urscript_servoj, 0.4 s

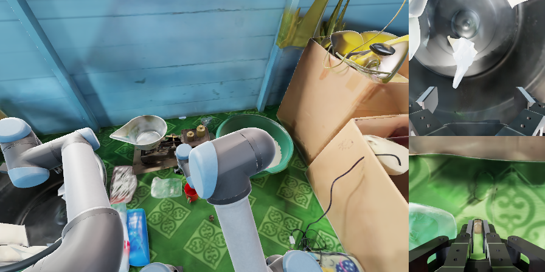R joints -156 -49 110 -162 -93 12, 506 141 67, 18 3 -98, 20 -98 1, 9. L joints -147 -88 100 -119 -79 -141, 376 678 362, 15 31 -94, 5 94 33, 85. Camera -43 71 1008, 66 -4 -75, -4 -100 1
servoj([-2.7162, -0.8544, 1.9253, -2.8261, -1.6158, 0.2097]) # right
rq_move(229) # right
servoj([-2.5672, -1.5428, 1.7416, -2.0762, -1.3837, -2.4577]) # left
rq_move(1) # left

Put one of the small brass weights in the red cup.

servoj([-2.7018, -1.2285, 2.1572, -2.6832, -1.6183, 0.2239]) # right
rq_move(255) # right
rq_move(0) # left
